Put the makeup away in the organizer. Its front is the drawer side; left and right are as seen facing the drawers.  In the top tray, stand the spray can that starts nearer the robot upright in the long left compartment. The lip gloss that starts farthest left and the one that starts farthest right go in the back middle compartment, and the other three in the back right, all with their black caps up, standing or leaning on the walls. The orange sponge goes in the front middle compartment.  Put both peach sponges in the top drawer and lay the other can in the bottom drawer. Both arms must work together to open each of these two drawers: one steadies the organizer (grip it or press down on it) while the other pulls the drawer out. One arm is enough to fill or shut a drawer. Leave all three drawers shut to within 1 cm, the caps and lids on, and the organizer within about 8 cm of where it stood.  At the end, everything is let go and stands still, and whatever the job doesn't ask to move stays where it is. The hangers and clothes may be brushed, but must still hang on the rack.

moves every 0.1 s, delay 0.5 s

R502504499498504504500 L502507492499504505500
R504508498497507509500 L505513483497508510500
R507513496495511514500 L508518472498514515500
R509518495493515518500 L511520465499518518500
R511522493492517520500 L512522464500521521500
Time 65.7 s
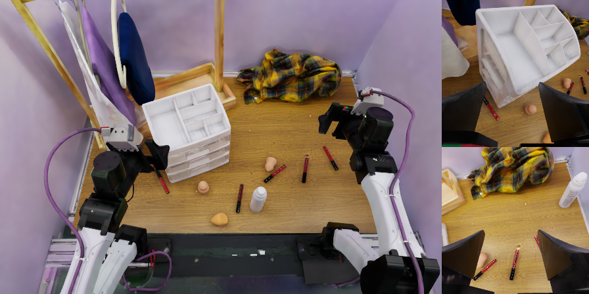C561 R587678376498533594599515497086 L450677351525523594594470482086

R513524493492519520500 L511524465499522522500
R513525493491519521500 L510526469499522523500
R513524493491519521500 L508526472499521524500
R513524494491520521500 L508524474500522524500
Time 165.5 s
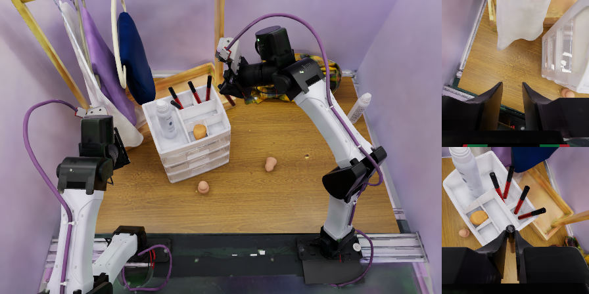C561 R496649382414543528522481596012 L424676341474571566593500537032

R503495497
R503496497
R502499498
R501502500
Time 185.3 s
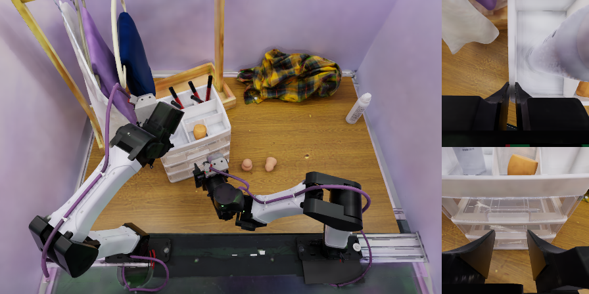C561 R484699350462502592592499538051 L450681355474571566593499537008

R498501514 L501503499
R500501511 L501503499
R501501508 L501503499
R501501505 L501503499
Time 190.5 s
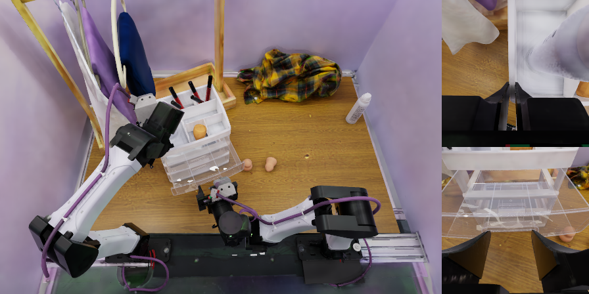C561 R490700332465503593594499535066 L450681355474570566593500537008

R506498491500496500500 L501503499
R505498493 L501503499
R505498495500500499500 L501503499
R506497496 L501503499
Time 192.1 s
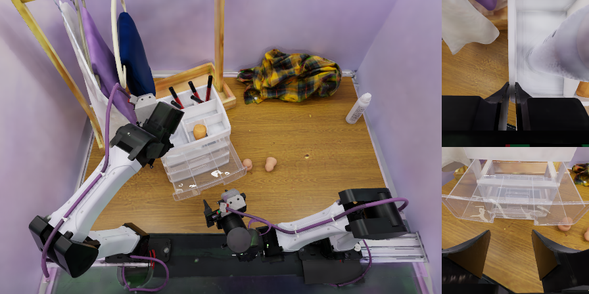C561 R496698320456511589590499544067 L450681355474570566593500537008

R530492513478506494485 L501503499
R533491516476507493485 L501503499
R534490519474509493489 L501503499
R535491520472510493500 L501503499
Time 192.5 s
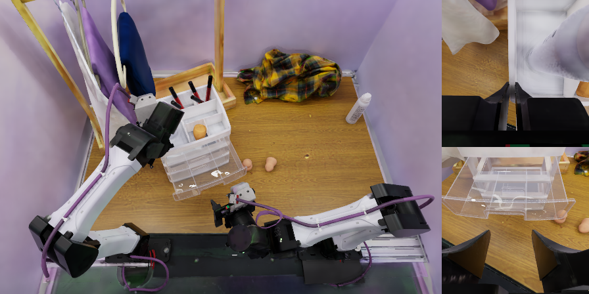C561 R500693319454521586589505546067 L450681355474570566593500537008

R534494521472510493500 L501503499
R533496521471510493500 L501503499
R531499522471510493500 L501503499
R528501523471510493500 L501503499
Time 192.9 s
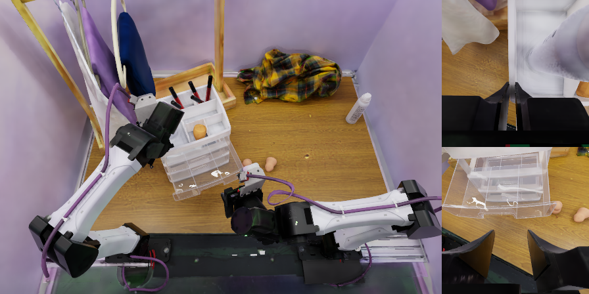C561 R507687323457540581590514541052 L450681355474570566593500537008

R524507525471509493500 L501503499
R522512526471509493500 L501503499
R521516528471508494500 L501503499
R519518530472508495500 L501503499
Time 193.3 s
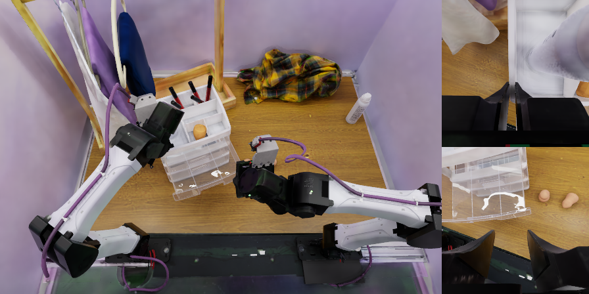C561 R516681331466561571594521527052 L450681355474570566593500537008

R517522530472507496500 L501503499
R515526530472507496500 L501503499
R512530530472507497500 L501503499
R511533529472507497500 L501503499
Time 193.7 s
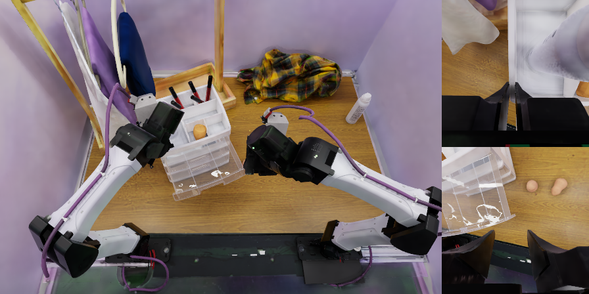C561 R524681340475579556597524509052 L450681355474570566593500537008

R508537527473507497500 L501503499
R507540525473507497500 L501503499
R505530516480505497500 L501503499
R503532512480505497500 L501503499
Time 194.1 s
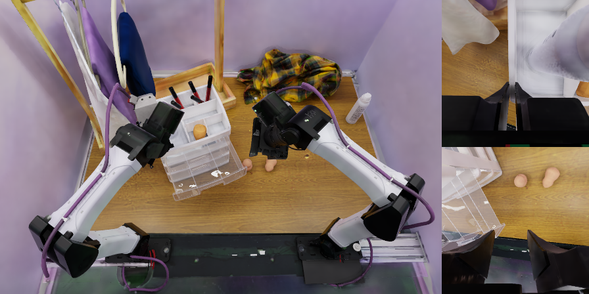C561 R528688351481592535597522493052 L450681355474570566593500537008

R501534510480505497500 L501503499
R501530510483504497500 L501503499
R500536509482505495500 L501503499
R501533505483504495500 L501503499
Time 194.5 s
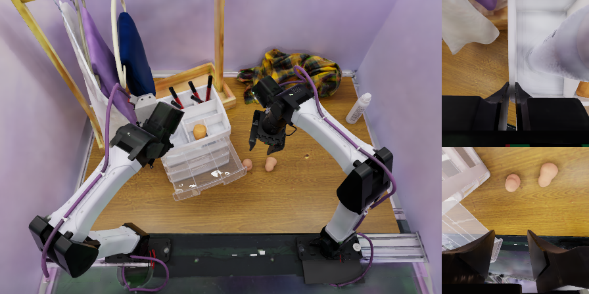C561 R529699359485598513597518481052 L450681355474570566593500537008

R499528504485504495500 L501503499
R500526503486505495500 L501503499
R504521501488505495500 L501503499
R504518501489505495500 L501503499
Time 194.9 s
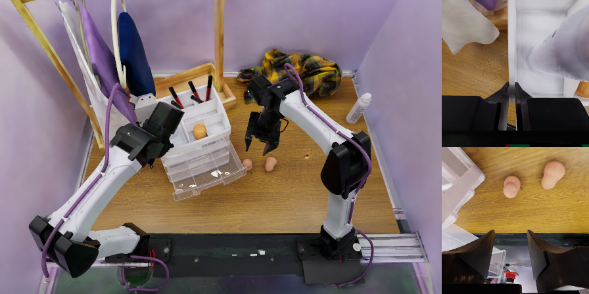C561 R527708361486599498596513476052 L450681355474570566593500537008

R505516500490505495500 L501503499
R505515501491505495500 L501503499
R505516500491505495500 L501503499
R505516500491505495500 L501503499
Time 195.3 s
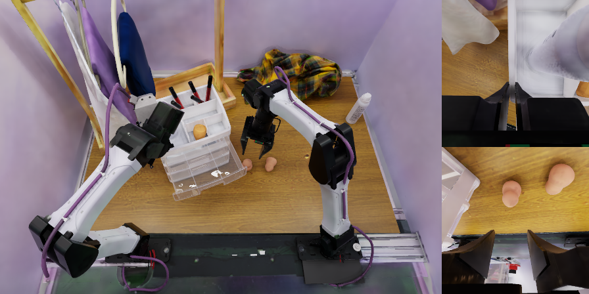C561 R525715362487598488596509475052 L450681355474570566593500537008

R505516500491505495500 L501503499
R505514500492504495500 L501503499
R507512500493504495500 L501503499
R507509500494504495500 L501503499
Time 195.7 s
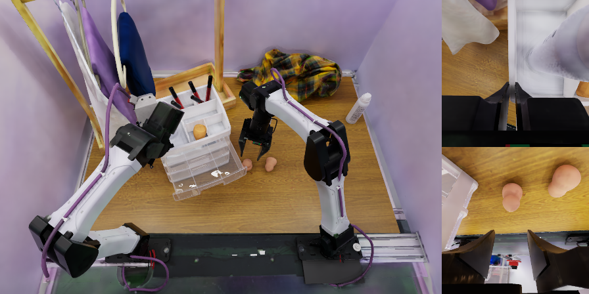C561 R524717362488598483596507474052 L450681355474570566593500537008

R508507500495504495500 L501503499
R508507500495504495500 L501503499
R508507500495504495500 L501503499
R508507500495504495500 L501503499
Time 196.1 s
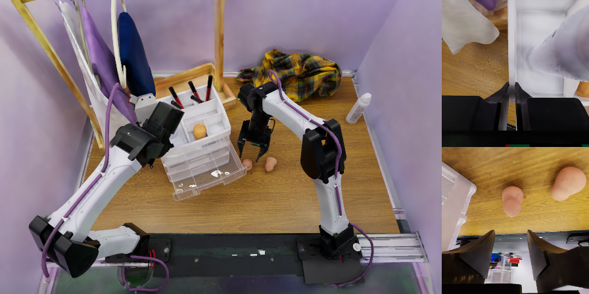C561 R523720362488597480596506474052 L450681355474570566593500537008

R508507500495504495500 L501503499
R507505500496503496500 L501503499
R506502500498502498500 L501503499
R503499500 L501503499
L501503499
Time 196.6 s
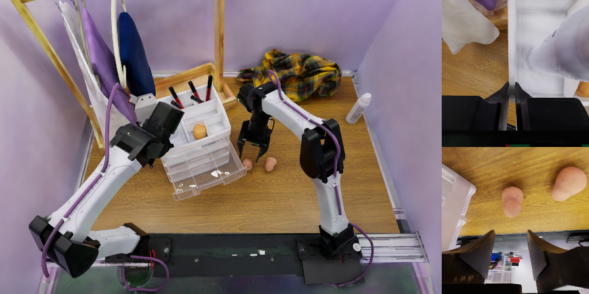C561 R523720362489597479596505472052 L450681355474570566593500537008

L501503499
L501503499
R498503502502499500500 L501503499
R496508504503499501500 L501503499
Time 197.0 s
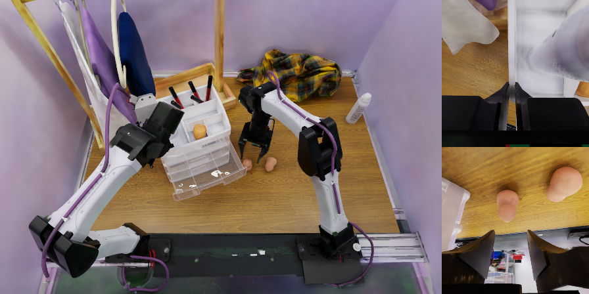C561 R525722362491596475595501469052 L450681355474570566593500537008

R495516504503500501500 L501503499
R494523504503500501500 L501503499
R496530501 L501503499
R496532499 L501503499
R496530498500499500500 L501503499
R496527498 L501503499
R496523498 L501503499
R497522496 L501503499
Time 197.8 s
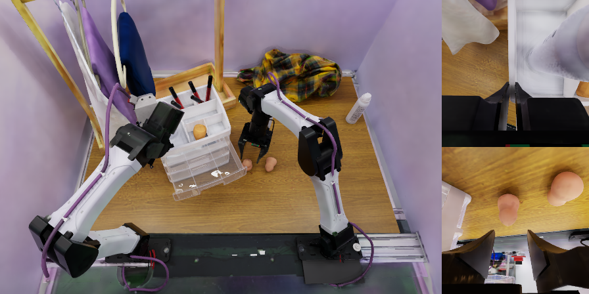C561 R525725363491597476595501469052 L450681355474570566593500537008

R497518496 L501503499
R496514497 L501503499
R496512497 L501503499
R497511497 L501503499
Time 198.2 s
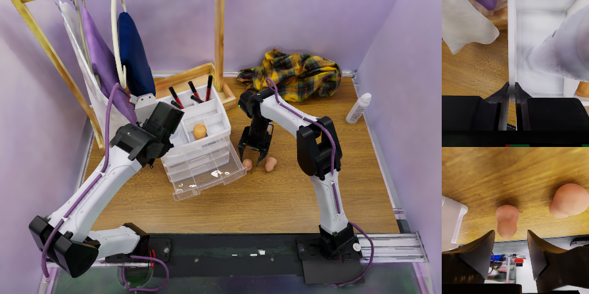C561 R525730362491597477595501468052 L450681355474570566593500537008

R497511496499499499464 L501503499
R497511496499499499464 L501503499
R498510496499499499473 L501503499
R499508497499499500494 L501503499
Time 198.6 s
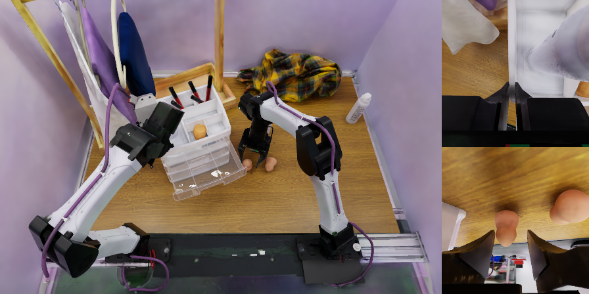C561 R525732362491597477595502468052 L450681355474570566593500537008

R499507498499499500494 L501503499
R499505498499500500494 L501503499
R501498496498499499504 L501503499
R503491494497499498500 L501503499
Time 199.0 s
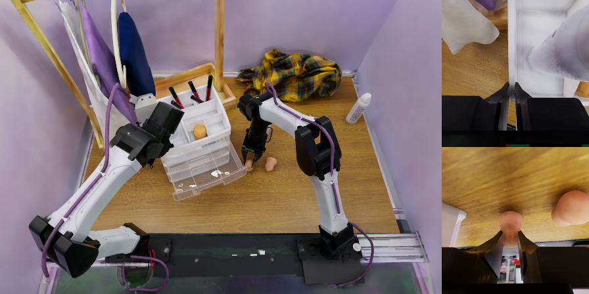C561 R524733362491597477595501469022 L450681355474570566593500537008

R503478497500498500500 L501503499
R504466500502497501500 L501503499
R509450503508495503500 L501503499
R513435506514493505500 L501503499
R514422508522491507500 L501503499
R512429508520493507500 L501503499
R514432505522492506500 L501503499
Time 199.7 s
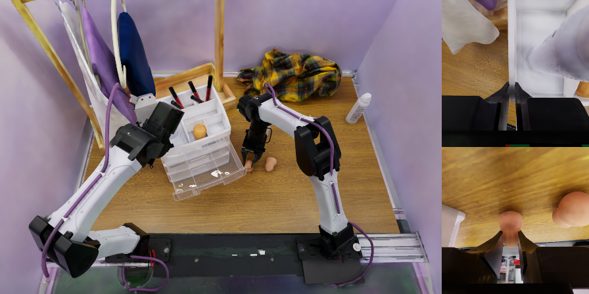C561 R524733361491597476595501469022 L450681355474570566593500537008

R513442501521491503500 L501503499
R512444499523490501500 L501503499
R504438500527489501500 L501503499
R499434500530488501500 L501503499
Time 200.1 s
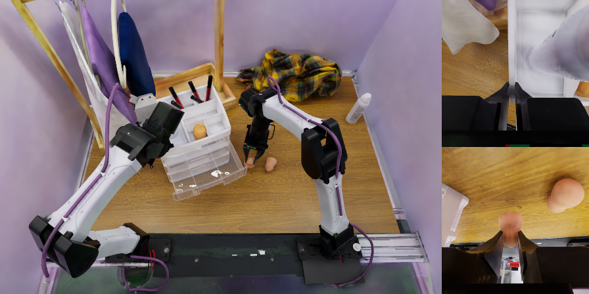C561 R525720363488599488596509475022 L450681355474570566593500537008

R494435500531488501500 L501503499
R492437502532489501500 L501503499
R488440502533490501500 L501503499
R485439503534490502500 L501503499
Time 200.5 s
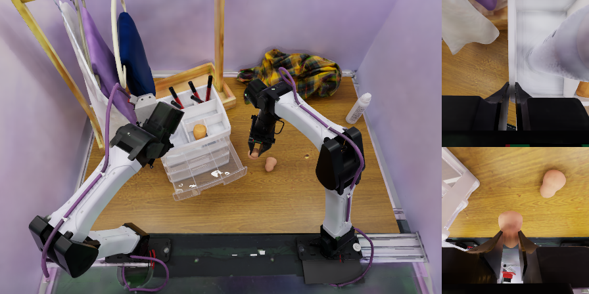C561 R527708362487599503598513483022 L450681355474570566593500537008

R480440502534490503500 L501503499
R477442502534490504500 L501503499
R473449500533490504500 L501503499
R469454499533490504500 L501503499
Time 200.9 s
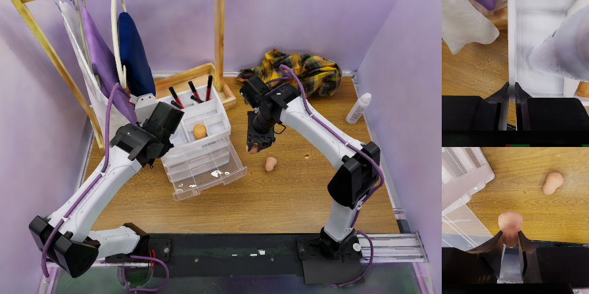C561 R523695359486596524599515498022 L450681355474570566593500537008

R466465498531491504500 L501503499
R465471499530491504500 L501503499
R475473505525495504500 L501503499
R479473508523496505500 L501503499
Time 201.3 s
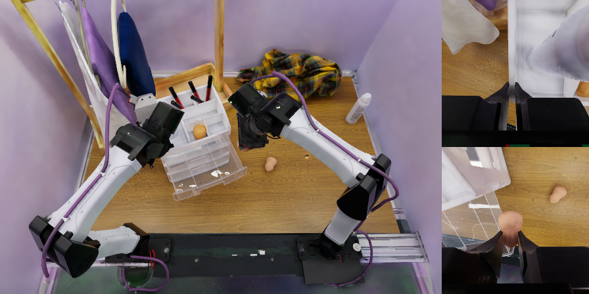C561 R514685355481587545598514515022 L450681355474570566593500537008

R481472511522498506500 L501503499
R482476510520498506500 L501503499
R483477507518497505500 L501503499
R486475509516498506500 L501503499
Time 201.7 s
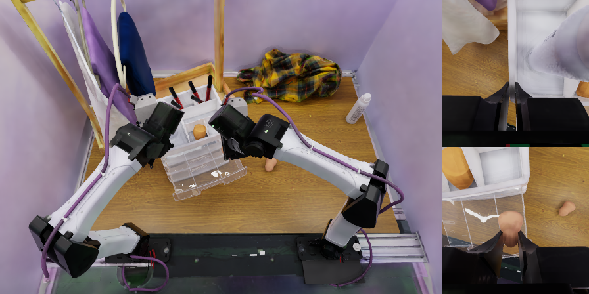C561 R502685349476578558595507531022 L450681355474570566593500537008

R490476510514499506500 L501503499
R492478509513500505500 L501503499
R493479508511500505500 L501503499
R493479506511500504500 L501503499
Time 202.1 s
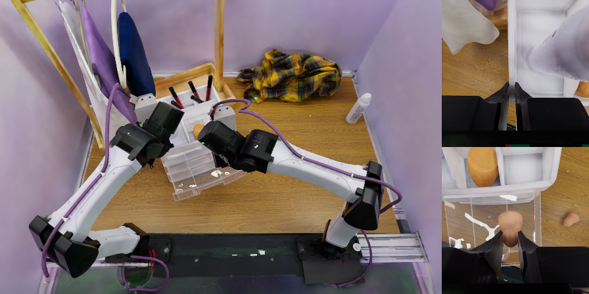C561 R496686348473570566593503536022 L450681355474570566593500537008

R493480506510500504500 L501503499
R494482506510500504500 L501503499
R496482508509500504500 L501503499
R498481509507501504500 L501503499
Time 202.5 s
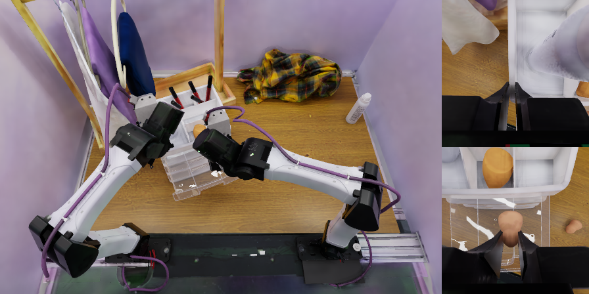C561 R493687348471565570592501538022 L450681355474570566593500537008

R499479510507501504500 L501503499
R499478510506501504500 L501503499
R499478510506501504500 L501503499
R500478509506501504500 L501503499
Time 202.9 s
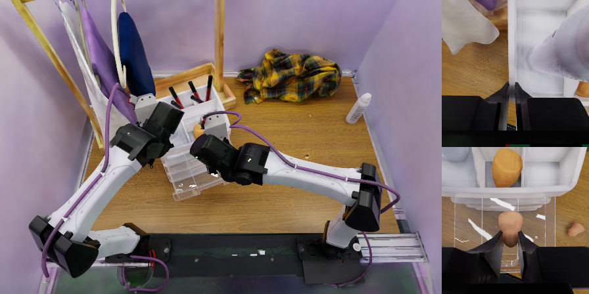C561 R491687347469563572592500540022 L450681355474570566593500537008

R500479509506502504500 L501503499
R500480507505502504500 L501503499
R500482505503501504500 L501503499
R500484503502501504500 L501503499
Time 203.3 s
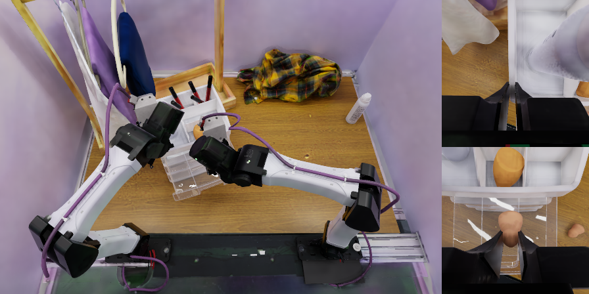C561 R491687347469562572592499540022 L450681355474570566593500537008

R499487501501500504500 L501503499
R500491500 L501503499
R501495499 L501503499
L501503499
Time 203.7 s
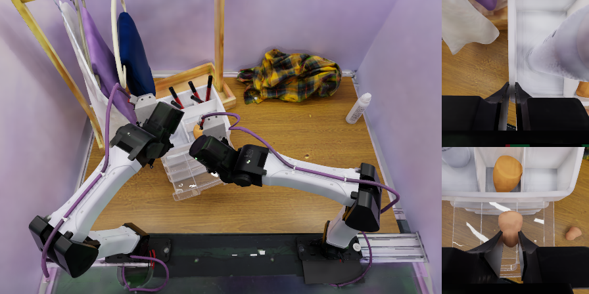C561 R491685348470559575592498539022 L450681355474570566593500537008

L501503499
R499502500 L501503499
R499502500 L501503499
R499502500 L501503499
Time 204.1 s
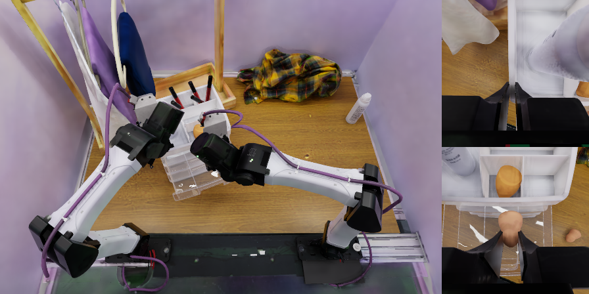C561 R491682349468557576592500539022 L450681355474570566593500537008

R499503499 L501503499
R500503499 L501503499
R500503499 L501503499
R500503499 L501503499
R500503499 L501503499
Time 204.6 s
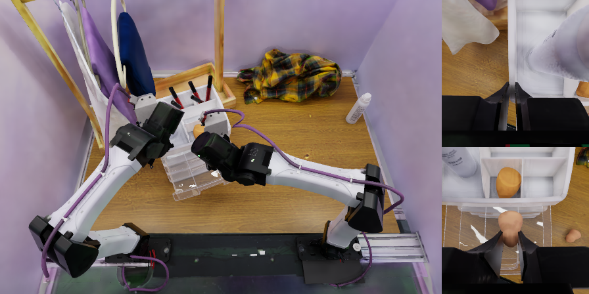C561 R491681349467557576592501539022 L450681355474570566593500537008

R497505500500500501500 L501503499
R495507501500500502500 L501503499
R495516501 L501503499
R496527501 L501503499
R499540500 L501503499
R502545499 L501503499
R502539499499500499500 L501503499
R501532499 L501503499
R501523499500500500500 L501503499
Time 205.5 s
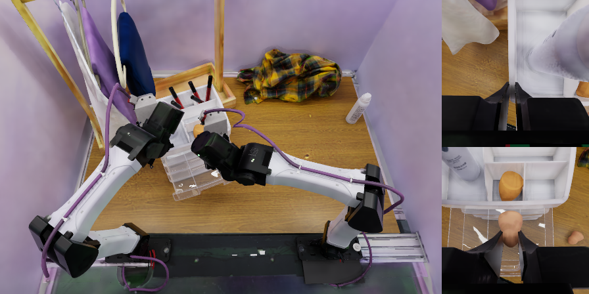C561 R489682349466555576592503539022 L450681355474570566593500537008

R501520499 L501503499
R502516499 L501503499
R502514498 L501503499
R503513498499500498522 L501503499
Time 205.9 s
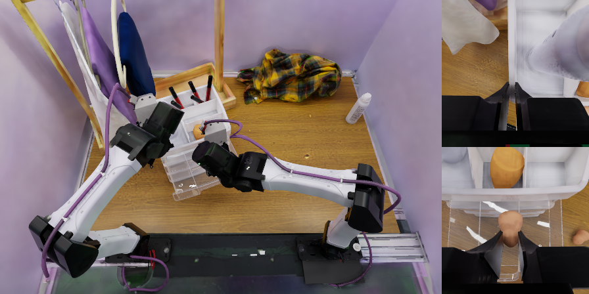C561 R490693349467557576592501539022 L450681355474570566593500537008

R504513498499500497522 L501503499
R504513498499500497518 L501503499
R504514498499500497500 L501503499
R504513498499500497500 L501503499
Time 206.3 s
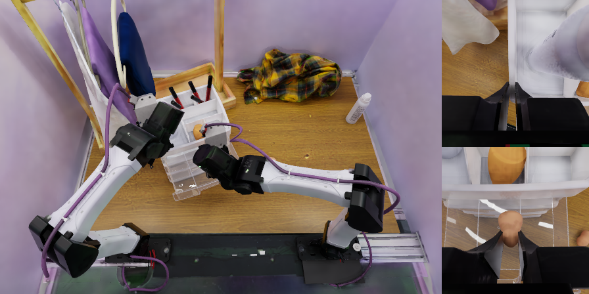C561 R489695349466556576592502539022 L450681355474570566593500537008

R503510498 L501503499
R501505499 L501503499
R503498499499500498500 L501503499
R506494498498500496500 L501503499
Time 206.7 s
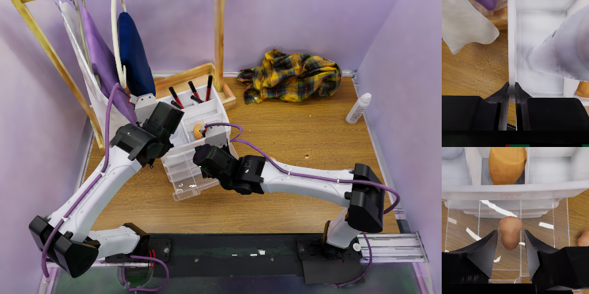C561 R490696349466556576592502539043 L450681355474570566593500537008

R506482497498500496500 L501503499
R505469497498500496500 L501503499
R504455499498501500500 L501503499
R507451500497503501500 L501503499
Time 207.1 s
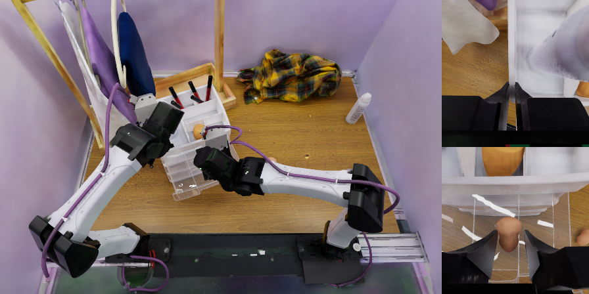C561 R491697349467557576592501539043 L450681355474570566593500537008

R523459503494507501500 L501503499
R538464507492511502500 L501503499
R550476510490515503500 L501503499
R555481510490516504500 L501503499
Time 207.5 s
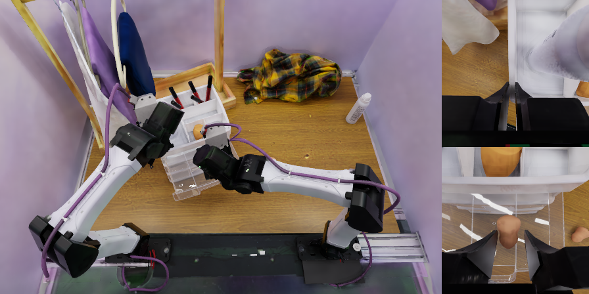C561 R491692349469558575592499539043 L450681355474570566593500537008

R550482507491515506500 L501503499
R547491506492514505517 L501503499
R545501505491514504517 L501503499
R543509504491514503512 L501503499
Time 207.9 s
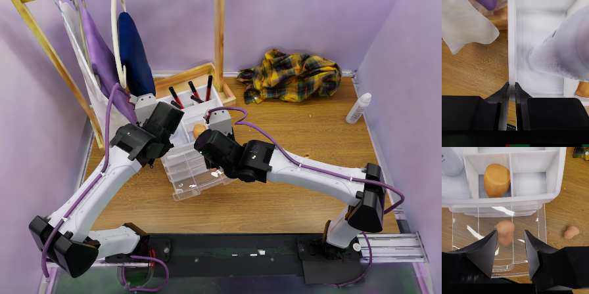C561 R498683352474561575595501532043 L450681355474570566593500537008

R543521503489514501500 L501503499
R540527502489514501500 L501503499
R538529501489514501500 L501503499
R535531500490514501500 L501503499
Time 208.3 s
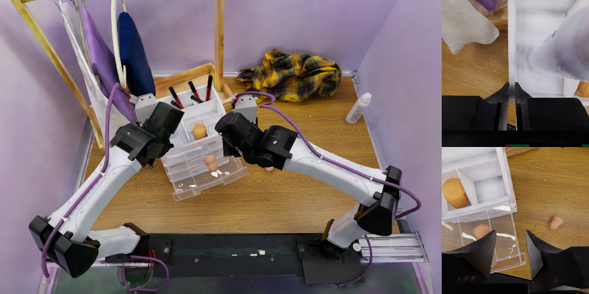C561 R511679357482564574598508516059 L450681355474570566593500537008

R531532500490513501500 L501503499
R529534501491513501500 L501503499
R519521500494509502500 L501503499
R515522502495510503500 L501503499
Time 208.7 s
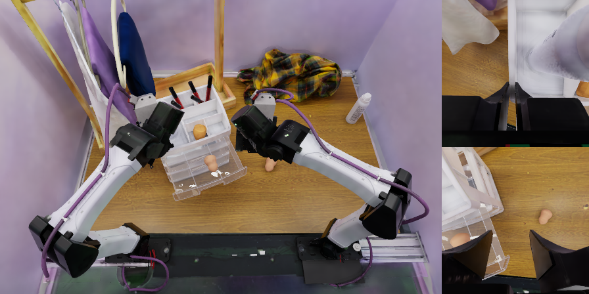C561 R524688360494571570600508501060 L450681355474570566593500537008

R513526502495510503500 L501503499
R517536504493512502500 L501503499
R514529503494510501500 L501503499
R510530503494510501500 L501503499
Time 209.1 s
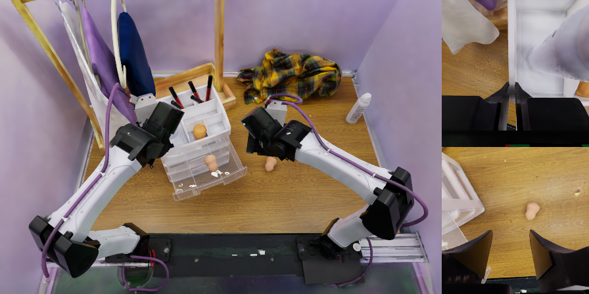C561 R534699361504578563599504488060 L450681355474570566593500537008

R507528503495509502500 L501503499
R508530502494509501500 L501503499
R509529502494509501500 L501503499
R507523501495508501500 L501503499
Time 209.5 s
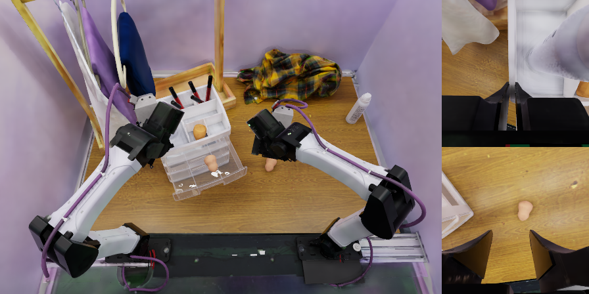C561 R540707362510581558598504478060 L450681355474570566593500537008

R505518500496507501500 L501503499
R504515499496506501500 L501503499
R504514499496505500500 L501503499
R504514498496505500500 L501503499
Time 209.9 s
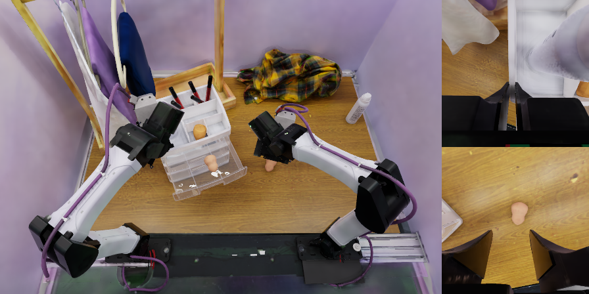C561 R542715363514583553596502471060 L450681355474570566593500537008

R505514498496505500500 L501503499
R505514497496505500500 L501503499
R505513497496504500500 L501503499
R504510497497503500500 L501503499
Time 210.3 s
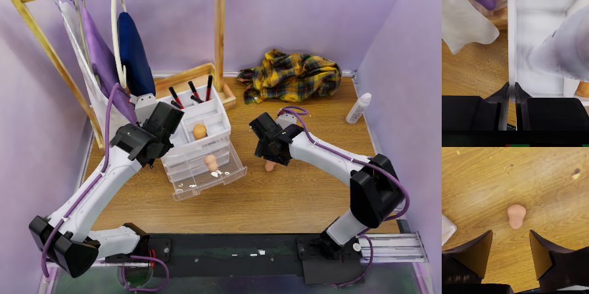C561 R543719364516585551594502467060 L450681355474570566593500537008

R503507497497503500500 L501503499
R502505497498502500500 L501503499
R502504497498502500500 L501503499
R502504497498502499500 L501503499
